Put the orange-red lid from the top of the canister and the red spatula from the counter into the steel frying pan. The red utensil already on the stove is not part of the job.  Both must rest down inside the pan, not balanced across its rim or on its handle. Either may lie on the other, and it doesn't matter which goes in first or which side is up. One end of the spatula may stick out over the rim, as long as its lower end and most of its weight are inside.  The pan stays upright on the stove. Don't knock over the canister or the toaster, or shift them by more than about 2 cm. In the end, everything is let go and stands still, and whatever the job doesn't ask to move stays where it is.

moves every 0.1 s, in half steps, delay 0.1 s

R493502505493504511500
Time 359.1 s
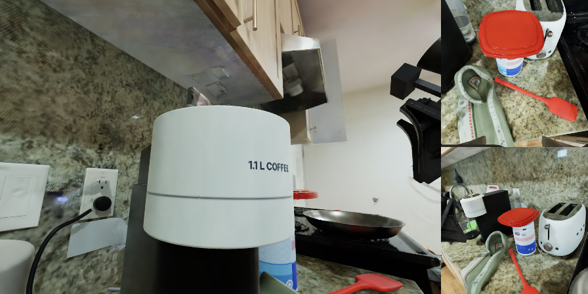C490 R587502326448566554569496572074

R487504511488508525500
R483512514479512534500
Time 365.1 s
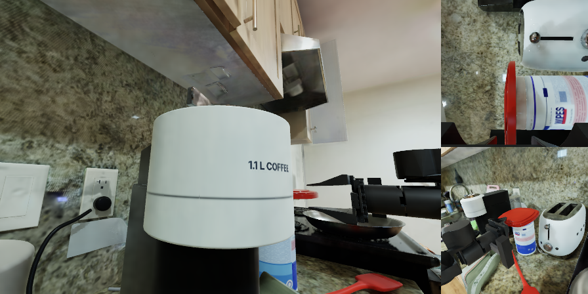C490 R548513351425502566502600499046

R498494500
hold
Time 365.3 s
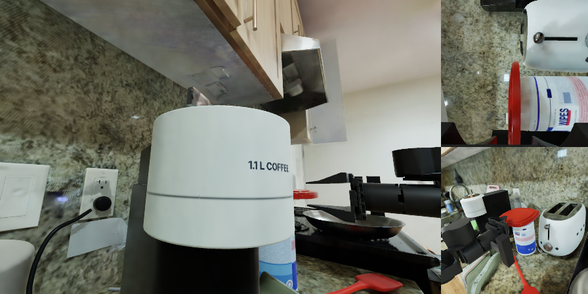C490 R548513352425502566502600499046

hold
hold
R500500500500500500460
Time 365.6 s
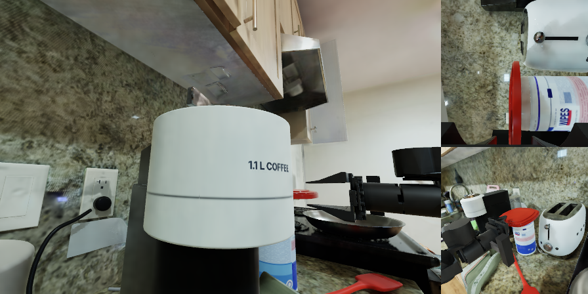C490 R548513352425502566502600499046

R500500500500500500460
R500500500500500500470
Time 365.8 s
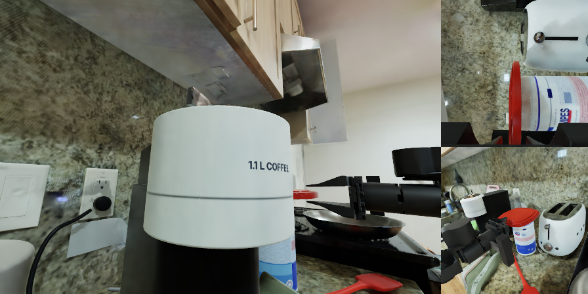C490 R548513352425502566502600499012

R500500500500500500489
R502502500500500500489
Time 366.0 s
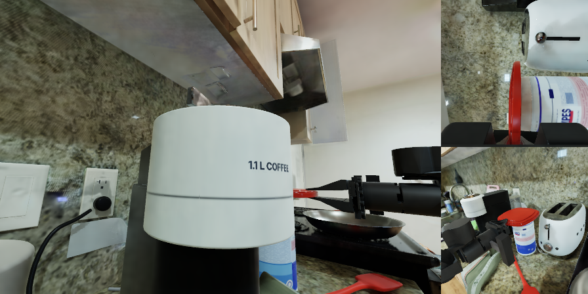C490 R548512352425501566502600500012

R502504500500500500489
R502472498
R502440498
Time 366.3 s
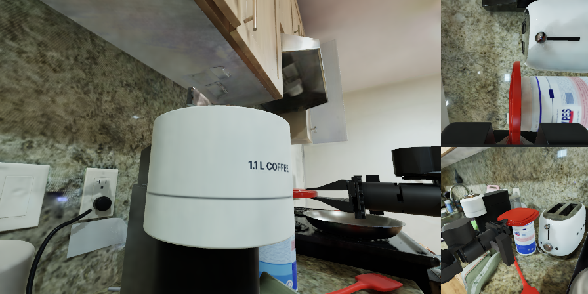C490 R548512352425502566502600499012

R510404499500502500490
R518374500504504502490
